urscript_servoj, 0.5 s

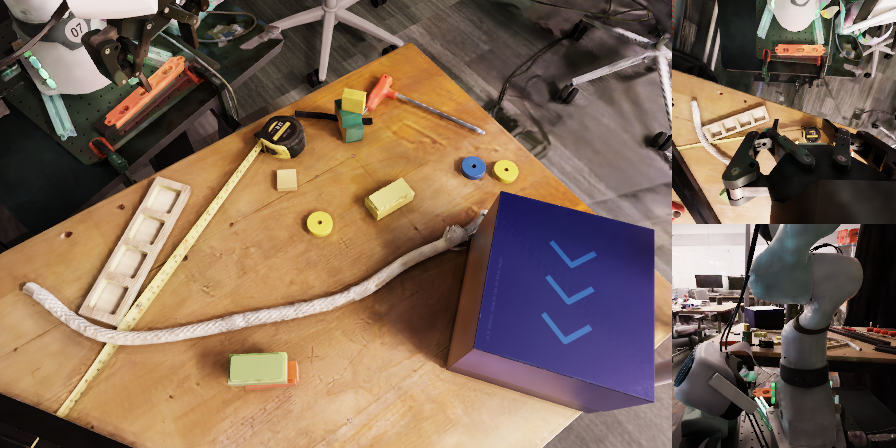R joints 2 -25 -4 -148 2 114 -8, 347 -3 181, -19 7 -98, -8 99 8, 72. Camera 779 -190 588, -30 35 -89, 75 66 0
servoj([0.0330, -0.4290, -0.0773, -2.5904, 0.0348, 1.9859, -0.1482])
rq_move(31)

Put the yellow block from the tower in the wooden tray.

servoj([0.1766, -0.1157, 0.0700, -2.3872, 0.0484, 2.2299, -0.1475])
rq_move(103)
